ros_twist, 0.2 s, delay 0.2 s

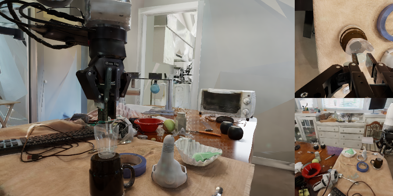R 366 -34 188, 0 0 -100, 97 26 0, 16. Camera 159 -368 262, 69 72 -10, 73 -69 4

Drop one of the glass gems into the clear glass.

twist: {linear: {x: 0.001, y: 0.008, z: -0.031}, angular: {x: 0.00, y: 0.00, z: 0.00}}
gripper: {position: 0.000}
